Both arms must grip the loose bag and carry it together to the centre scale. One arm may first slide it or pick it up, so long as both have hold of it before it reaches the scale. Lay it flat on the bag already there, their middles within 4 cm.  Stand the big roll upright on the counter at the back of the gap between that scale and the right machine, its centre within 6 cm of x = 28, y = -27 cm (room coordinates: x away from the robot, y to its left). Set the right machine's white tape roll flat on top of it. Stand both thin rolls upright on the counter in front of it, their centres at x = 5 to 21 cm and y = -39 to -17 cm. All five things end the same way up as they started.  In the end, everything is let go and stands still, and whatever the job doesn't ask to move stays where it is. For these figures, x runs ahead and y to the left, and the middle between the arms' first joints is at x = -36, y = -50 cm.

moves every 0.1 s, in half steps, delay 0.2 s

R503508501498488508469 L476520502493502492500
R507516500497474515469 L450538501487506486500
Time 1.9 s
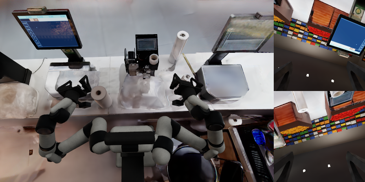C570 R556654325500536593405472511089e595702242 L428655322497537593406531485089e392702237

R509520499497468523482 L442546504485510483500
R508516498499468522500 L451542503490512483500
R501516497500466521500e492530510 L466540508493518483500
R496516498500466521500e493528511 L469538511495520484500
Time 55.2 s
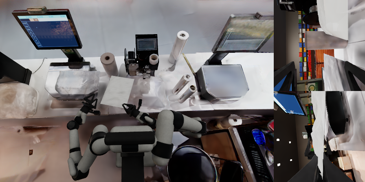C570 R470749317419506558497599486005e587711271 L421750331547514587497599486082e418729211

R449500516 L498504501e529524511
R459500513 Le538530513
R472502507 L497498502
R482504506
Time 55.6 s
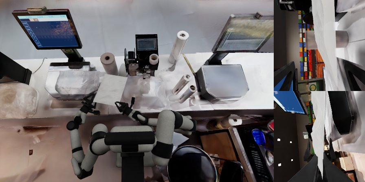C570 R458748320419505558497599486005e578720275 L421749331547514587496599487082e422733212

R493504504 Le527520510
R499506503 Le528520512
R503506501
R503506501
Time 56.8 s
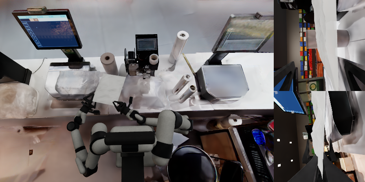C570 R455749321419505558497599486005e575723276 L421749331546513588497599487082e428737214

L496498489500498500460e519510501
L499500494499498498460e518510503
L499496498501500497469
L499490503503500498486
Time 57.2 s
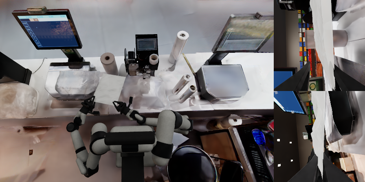C570 R455749321419505558497599486005e575723276 L420750329546515587496599485023e429737214

L501492502
L501494502
L500496500
hold
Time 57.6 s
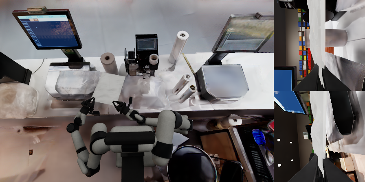C570 R454748321419505558496599486005e575723276 L420750329546514588497599486003e430738214

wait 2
R493498500 L493496500
R487494501499498498496 L485494497498498501498
R470490504497494499496 L467488496498494501498e513512514
R458488504497492499496 L458486495497492499498e517514518
R441482506497488499496 L441480495497490499498
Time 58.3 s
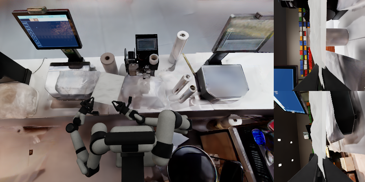C570 R453747321418505557496599486005e573724276 L418748329545514588497599486003e430738214

R431478508496486500496 L429476493497488499498
R426480516496482500496 L423476494497482502498e499504514
R425482523496478500496 L426482497496478500498e514512520
R429486532497468499496 L430486495497468499498
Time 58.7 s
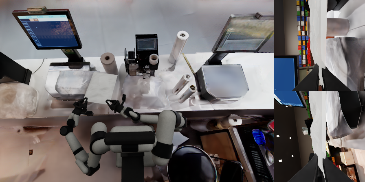C570 R441744322414506550497599483005e566727282 L406745327538516591498599483003e430739216

R434490541499462498496 L438492492499462498498
R435494547499458498496e437488555 L442496497499458498498e570530524
R434498550498458497496e422490553 L443500498496458498498e577534541
R436500549497462499496 L450502501497460499498
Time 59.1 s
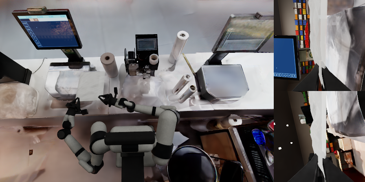C570 R427742329404506529501598481005e555725292 L392742327517519597501598481003e436742218

R439500542499466498496 L454502501499462498498
R441506530500478500496 L454506504502478499498
R440510516502490499496e423502508 L450512506502490499498e491510544
R451514508e439514494 L456516507e484508540
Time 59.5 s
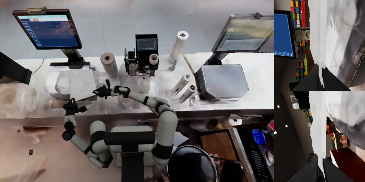C570 R415743338400507503507598480005e539722302 L382744327491521597507598479003e448746225

R461518504 L465516504500498500498
R470520501502498499496 L476516502
R476514502502496499496 L480512502501498502498
R483506503 L486506504
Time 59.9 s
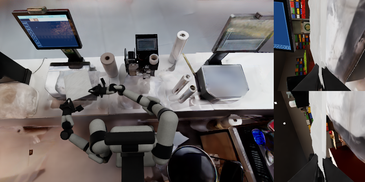C570 R407746340400508500508598480005e528722303 L374747327488521597509598480003e446748231

R489504502e482504497 L492504502
R494502501e490508494 L498500504
R498504501
R499504498 L500504500
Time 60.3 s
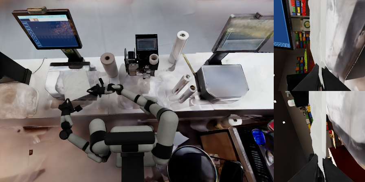C570 R404747341400508499508598481005e523721303 L371748327486520597508598481003e444748232

hold
hold
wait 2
R499502498500500500532
R499502498500500500532
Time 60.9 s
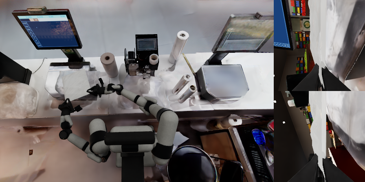C570 R404747341400508499508598481005e523722303 L371748327487520597508598481003e444748232

R499498498498500501524
R498496501499500503505
R498496501
hold
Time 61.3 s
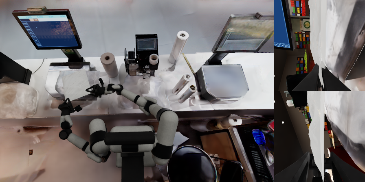C570 R404748341400509499509598481035e523722303 L371748327487520597508598481003e444748232

R499496498
R499496498
hold
R506498499
R513498499
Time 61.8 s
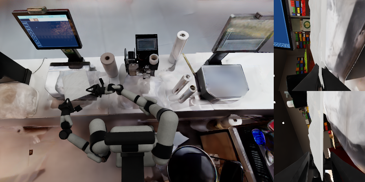C570 R404749341400509500509598481035e523722303 L371748327487520597508598481003e444748232

R530500499
R541504499
R558508501 L502504499500498500498
R572508500 L504508500503496501498
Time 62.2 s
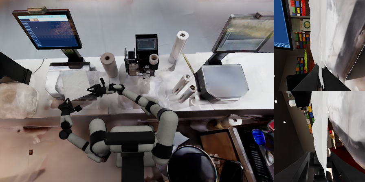C570 R407747341400507500507598481035e527723302 L371748327487520597508598481003e444748232

R579508500 L505516497508494502498
R578508503e563514482 L509524499511494503498
R567506503e552512481 L514530501512492505498
R555506498 L513534499514490504498
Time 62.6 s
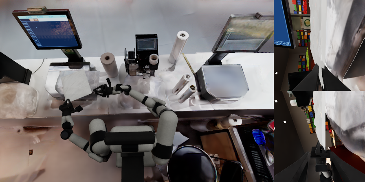C570 R420748341400507499507598481035e538725301 L371750327483517597506599484003e446748233

R538506494 L513532499514492504498
R528504500 L509528499511492503498
R514500501 L504518500507494500498
R506498499 L502512499504494500498
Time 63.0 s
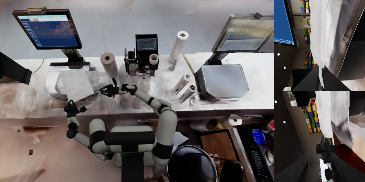C570 R430748341400508500508598481035e546726298 L374756327479508597502600493003e452749235

R502498499 L499506498
hold
hold
hold
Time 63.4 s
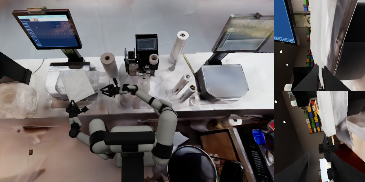C570 R431748341400508500508598481035e547726298 L374759327476505597502600495003e454750236

hold
hold
hold
R507498496505500497528 L500500500500500500540
